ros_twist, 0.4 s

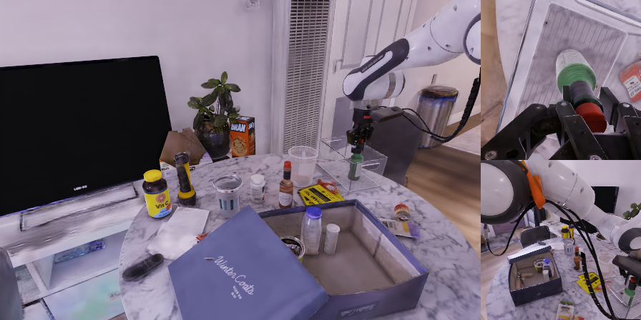R 630 -398 137, 0 0 -100, 22 98 0, 36. Camera 260 592 577, 65 -62 -44, -70 -71 -3

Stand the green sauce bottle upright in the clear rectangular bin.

twist: {linear: {x: -0.002, y: 0.000, z: 0.037}, angular: {x: 0.00, y: 0.01, z: 0.00}}
gripper: {position: 0.088}
